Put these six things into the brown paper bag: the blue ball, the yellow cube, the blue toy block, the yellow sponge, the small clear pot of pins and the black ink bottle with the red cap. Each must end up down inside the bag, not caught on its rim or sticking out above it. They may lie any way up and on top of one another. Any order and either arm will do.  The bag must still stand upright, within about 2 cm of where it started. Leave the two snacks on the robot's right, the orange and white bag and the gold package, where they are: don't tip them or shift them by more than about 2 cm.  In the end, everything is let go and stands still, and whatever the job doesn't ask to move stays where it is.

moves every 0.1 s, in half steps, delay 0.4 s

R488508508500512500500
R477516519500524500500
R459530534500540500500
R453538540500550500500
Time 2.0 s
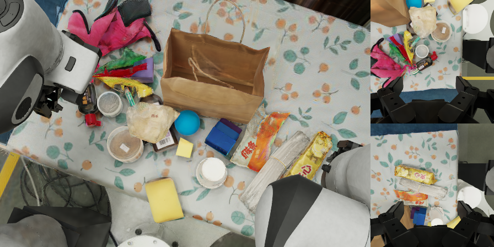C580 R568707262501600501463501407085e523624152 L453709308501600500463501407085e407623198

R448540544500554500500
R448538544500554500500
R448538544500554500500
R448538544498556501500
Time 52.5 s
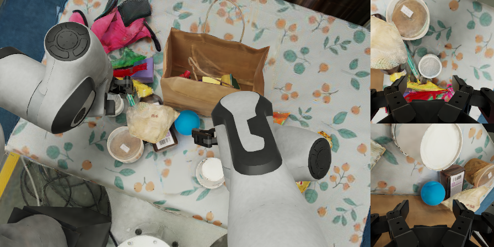C580 R519758297449581528414454477070e534619208 L462754315500600500400500499073e421615236

hold
hold
hold
hold
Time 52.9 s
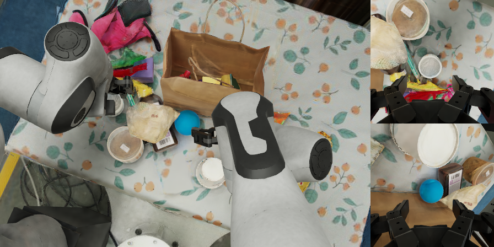C580 R520757296449581529414454477070e534618208 L462754315500600500400500499073e421615237

hold
R487520507 L500522500
R477538512 L500546500
R463562521 L501574502
R458566525 L503584503
R464556523 L505572502
R472544518 L505558502
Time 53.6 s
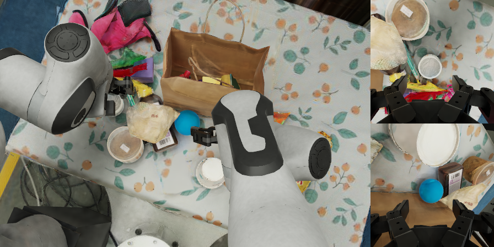C580 R516763298449581528414454477070e528621213 L461760315500600500400500499073e425617242

R481528513 L504538505
R485522512 L501530504
R491514505503500501460 L501518504498500501460
R497504503503500501460 L501508502498500501460
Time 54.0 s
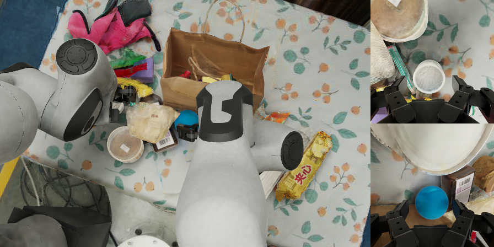C580 R510773301449581528414454477070e518627223 L462773315500600500400500499073e432619253

R502498499501500502460 L501500504500500500460
R504500499500500500460 L500500500500500500460
R499500498500500500460 L500500500500500500460
R499500498500500500460 L500500500500500500460
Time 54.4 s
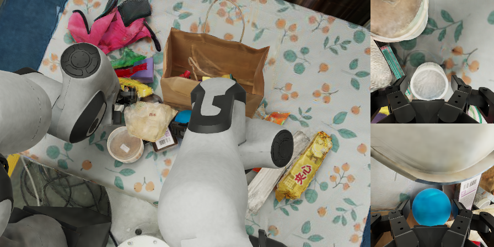C580 R508776303448581529415454476057e514630226 L462777315500600500400500499060e435621258

R499500498500500500460 L500500500500500500460
R499500498500500500460
hold
R514478493 L500472500
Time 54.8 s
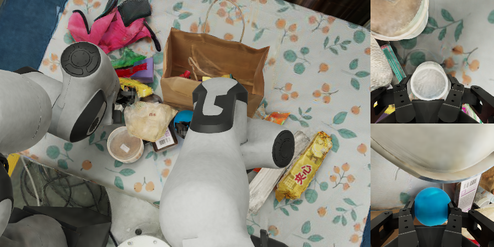C580 R508776303448581529415454476044e515630226 L462777315500600500400500499054e435621258

R529456486 L500444500
R550422474 L500400500
R560408466 L499380498
R572406464494504494490 L508370499
R582410467487508488490 L516370503499504503490
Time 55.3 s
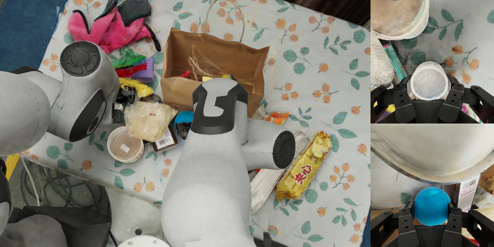C580 R510772302449581529414454476044e520627221 L462772316501600500400501499054e431619252

R587414471482512479490 L524372508499508503490
R594416471479514478490e576492373 L527372510498508501490
R608412470477518472490e540498378 L527374510498506501490
R619400471477520470490e511502382 L529374509498506501490
